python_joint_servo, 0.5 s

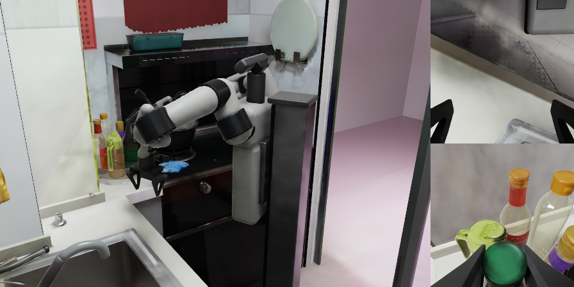R joints -60 51 -61 -105 72 10 0, 611 -46 250, 70 63 -34, 67 -74 -1, 34. L joints -61 73 -76 -142 -3 56 -57, 356 173 96, 4 -1 -100, -100 3 -4, 89. Torso joints 569. Base. Camera -455 1157 725, 45 -82 -34, -88 -48 0
right.servo_j([-1.050, 0.891, -1.057, -1.825, 1.257, 0.177, 0.002])
right.gripper.move(0.034)
left.servo_j([-1.062, 1.280, -1.332, -2.471, -0.048, 0.975, -0.990])
left.gripper.move(0.089)
torso.move(0.569)
base.move(0.000, 0.000, 0.000)

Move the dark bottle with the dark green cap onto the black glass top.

right.servo_j([-1.109, 0.898, -1.023, -1.830, 1.334, 0.283, 0.001])
right.gripper.move(0.000)
base.move(0.000, 0.000, -0.001)
